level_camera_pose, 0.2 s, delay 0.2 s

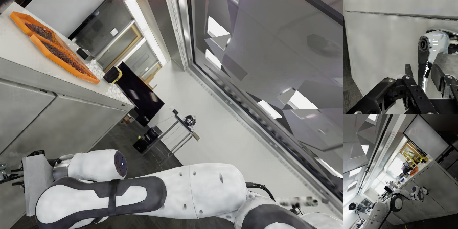R -160 494 487, -54 82 16, -81 -57 17, 34. Camera 159, 6 6 100, 69 -72 0
R460624372446582516419443517034

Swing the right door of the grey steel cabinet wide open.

R460623372445582515420443517000
